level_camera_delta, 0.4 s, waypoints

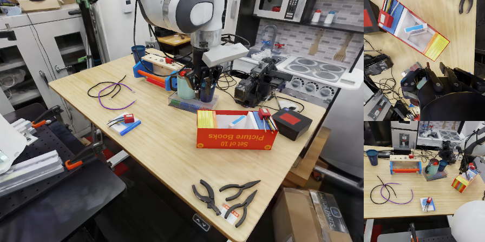R 69 363 603, 1 100 1, -85 2 -52, 38. Camera 533, -1 63 78, 100 1 0

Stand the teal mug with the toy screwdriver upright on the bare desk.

R494476687500505502496
